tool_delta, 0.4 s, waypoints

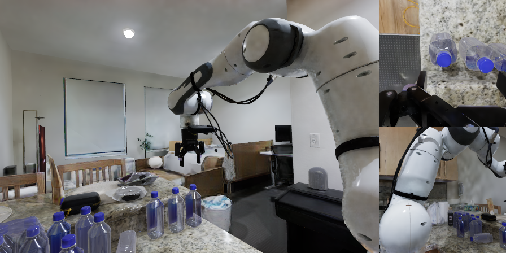R 0 165 831, 0 100 -1, -81 0 -59, 88. Camera 440, 0 -1 100, 100 3 0

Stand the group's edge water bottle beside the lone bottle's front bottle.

R504502498500500500501
